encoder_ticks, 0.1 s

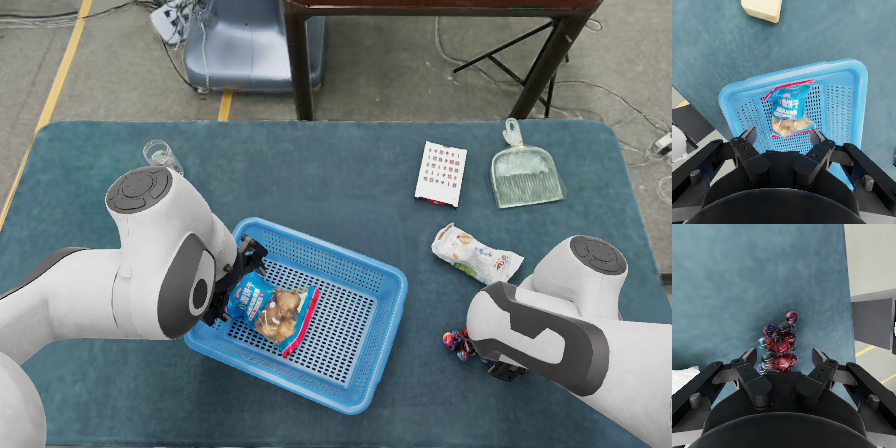R joints -12 8 1 -152 3 146 50, 351 -312 38, -23 8 -97, -92 30 25, 85. L joints -7 -6 -4 -148 -13 138 -104, 413 146 152, -8 -13 -99, 85 -52 0, 85. Camera 236 -21 862, 40 2 -92, 4 -100 -1
1910,2138,2065,317,2082,3710,2612,85,1969,1983,1999,366,1897,3621,862,85

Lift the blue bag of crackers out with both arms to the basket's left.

1910,2018,2064,316,2079,3589,2616,85,1969,1983,1999,366,1897,3621,862,85
